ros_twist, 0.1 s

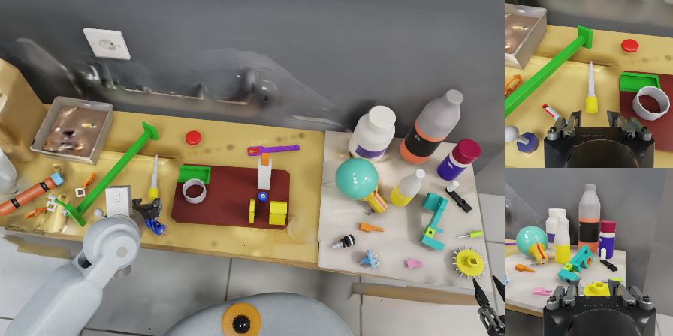R 145 -552 88, 96 -9 -26, -9 -100 2, 43. L 523 162 64, 61 -12 -79, -18 -98 1, 42. Camera 84 -4 991, 45 -10 -89, -23 -97 0

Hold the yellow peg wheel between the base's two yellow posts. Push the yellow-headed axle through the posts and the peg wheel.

right_twist: {linear: {x: -0.020, y: -0.017, z: -0.042}, angular: {x: -0.05, y: -0.09, z: -0.05}}
right_gripper: {position: 0.042}
left_twist: {linear: {x: 0.017, y: 0.004, z: -0.019}, angular: {x: 0.04, y: 0.06, z: -0.01}}
left_gripper: {position: 0.041}
